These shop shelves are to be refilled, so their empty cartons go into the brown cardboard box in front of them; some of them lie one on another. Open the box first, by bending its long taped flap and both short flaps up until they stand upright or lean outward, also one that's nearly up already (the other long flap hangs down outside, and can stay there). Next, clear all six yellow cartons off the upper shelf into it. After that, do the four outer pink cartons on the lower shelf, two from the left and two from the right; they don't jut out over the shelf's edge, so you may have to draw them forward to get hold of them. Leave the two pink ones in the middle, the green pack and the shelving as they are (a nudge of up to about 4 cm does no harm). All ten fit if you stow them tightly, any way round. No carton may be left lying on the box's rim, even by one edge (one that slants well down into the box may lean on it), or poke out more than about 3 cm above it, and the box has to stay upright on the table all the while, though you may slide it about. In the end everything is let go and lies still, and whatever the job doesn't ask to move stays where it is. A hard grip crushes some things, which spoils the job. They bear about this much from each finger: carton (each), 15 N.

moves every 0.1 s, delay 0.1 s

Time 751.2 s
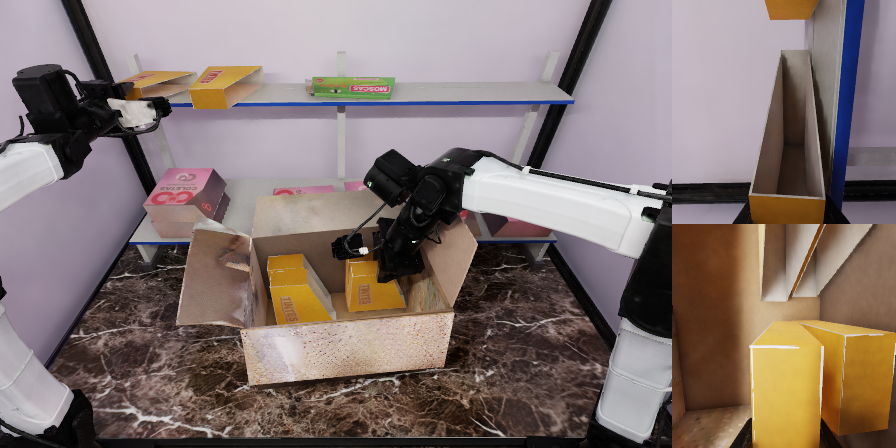C541 R522629359470594514488482598031 L403567429514500599502600500032

R504515502497498500520 L500496501
R504511500498498500513 L500496500
R504510498497498500500 L500496500
R505510497497498499500 L500496499
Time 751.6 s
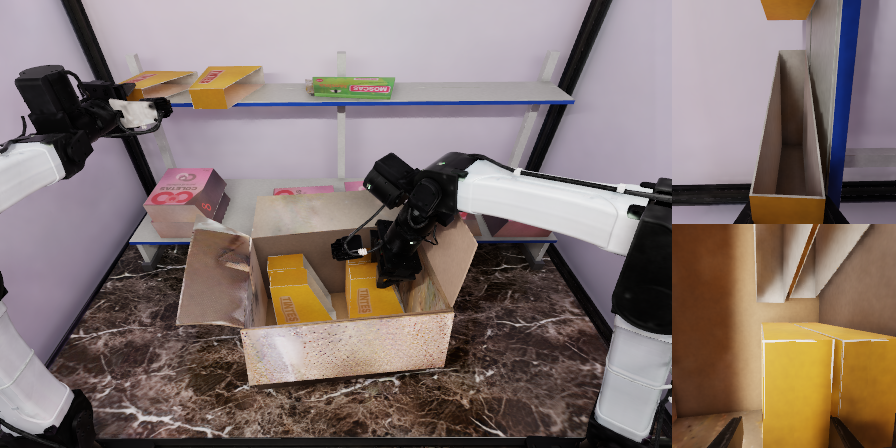C541 R521631360469594514488482598050 L403567430514500599502600500031

R506510496497498499500 L500497499
R506509497497499499500 L500488495
R504506497 L500481491
R503495498 L501479477497499499500
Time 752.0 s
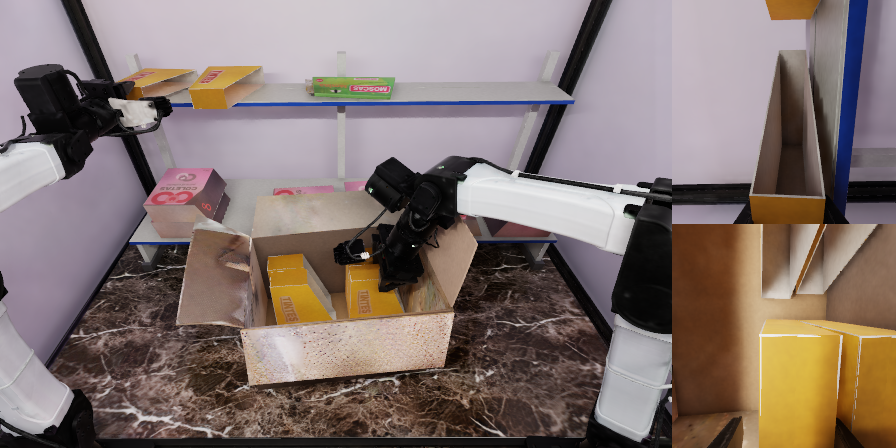C541 R523633360469595511487484598050 L403566429514498599501600501031

R503487498 L501481463493498499500
R505481498 L501485450489497498500
R505480498 L502486454491498498500
R506475498 L503493453490498498500
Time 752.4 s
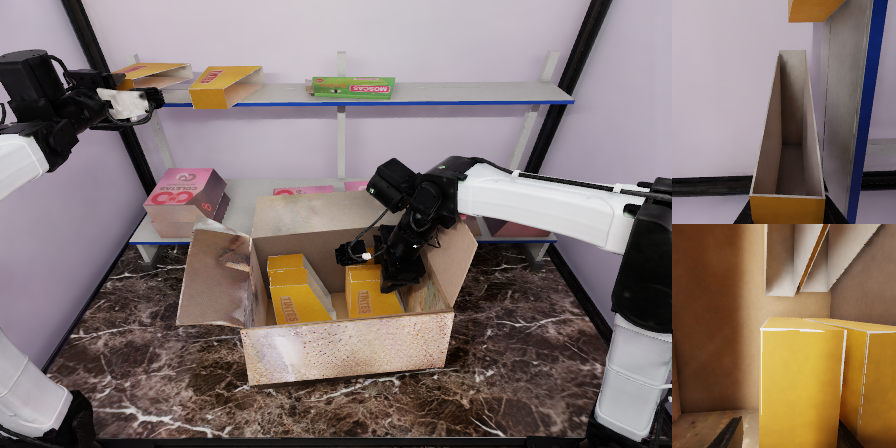C541 R523633359470595510486486598050 L403559422512501599501600499031

R506472497 L504504456487498497500
R508468496 L504513453483497497500
R507470497 L504514461485498497500
R507463506505501502500 L507514458485498496500
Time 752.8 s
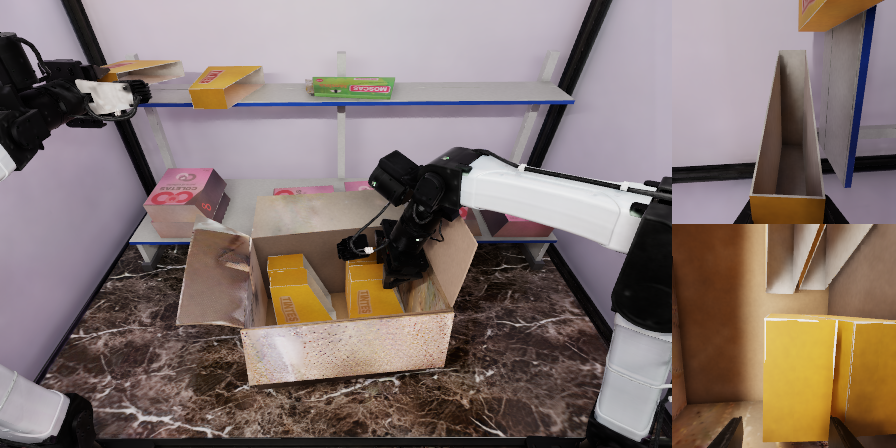C541 R524630359470595509486486598050 L404555410510507599501600493031

R508456514509501502500 L509515457484498496500
R508448523513501503500 L512517452482498495500
R509457519511501502500 L509513459486498495500
R512461520511501500500 L513510459486498495500
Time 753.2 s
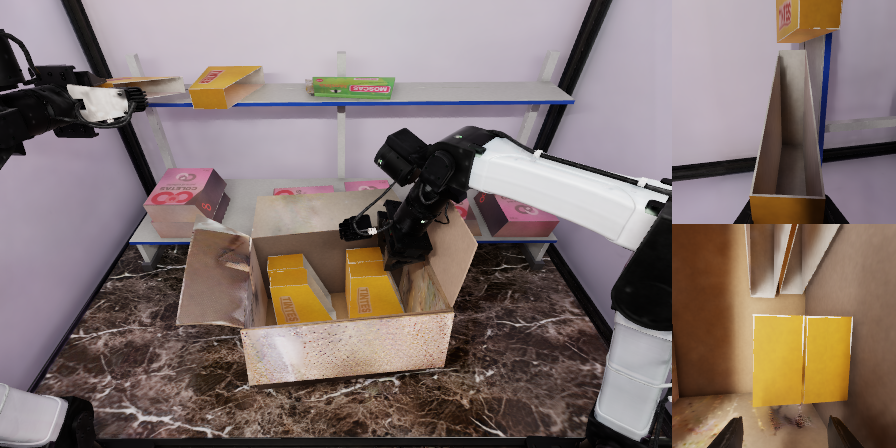C541 R524620364466593515487480597050 L407556399510518598502598482031

R513462521512502499500 L517512459486498494500
R512456526514502499500 L524515457483499494500
R510465521512502499500 L517515463486498494500
R512470522511502498500 L517514464485497495500
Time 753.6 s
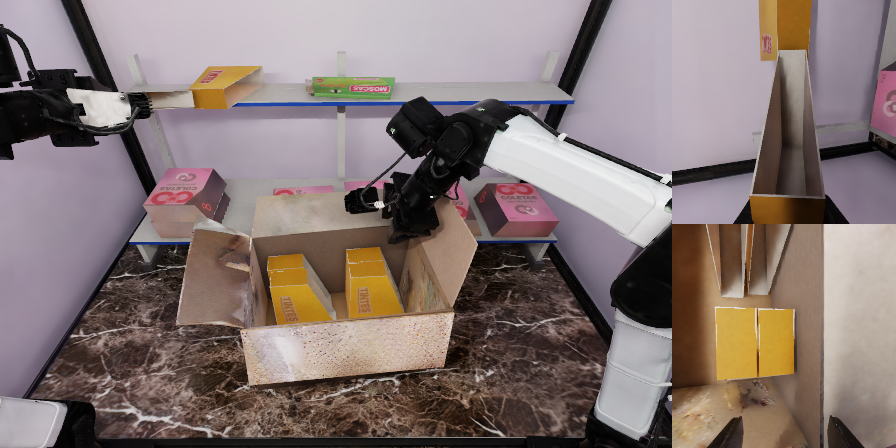C541 R526609371463589526489468594050 L415557389512527595504596472031

R513473523511502497500 L519517465484497495500
R514467529513503498500 L527519463483498494500
R512471524512503498500 L519518469485498495500
R513471524512503498500 L516521470485496496500
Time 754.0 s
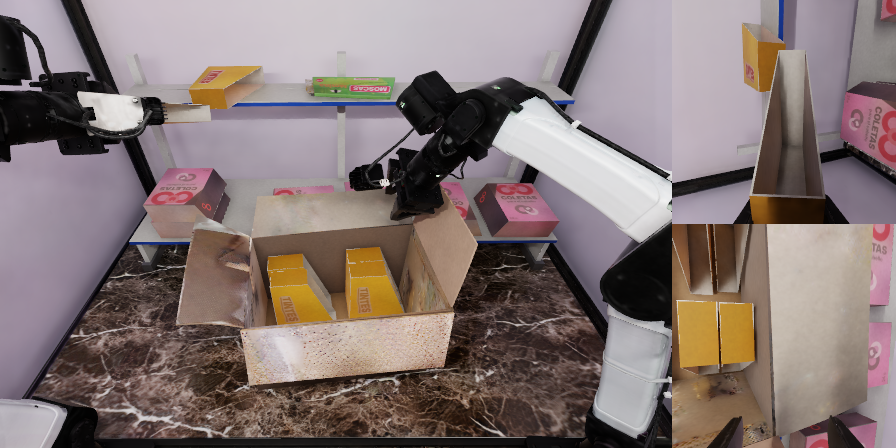C541 R528601378462586535490459591050 L425558380515537592505592462031

R514472526513503498500 L517520470485496496500
R515468532515503498500 L525520467484497496500
R514473527513503498500 L518518474486497496500
R516475530514503498500 L516522477485495497500
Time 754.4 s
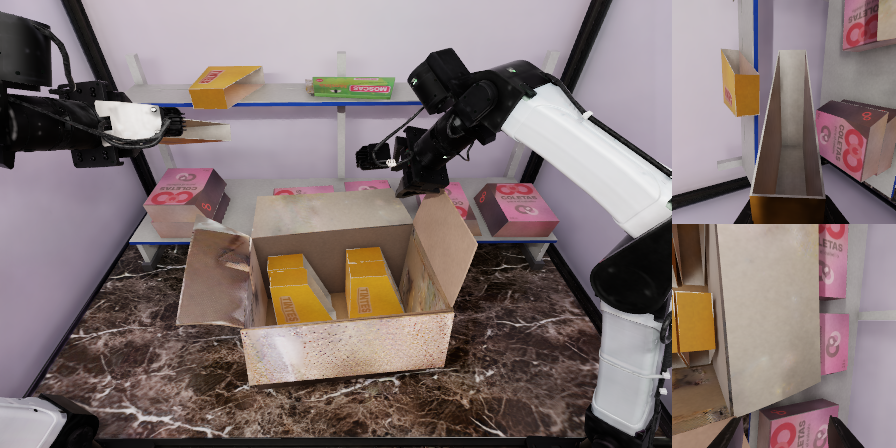C541 R530594386462581544491449586050 L434560372519545587506588453031

R518479532514503498500 L518526478484494498500
R521478540517503498500 L526527474483496498500
R516478535516503499500 L519522478486496498500
R517484536516503499500 L514522478486494499500
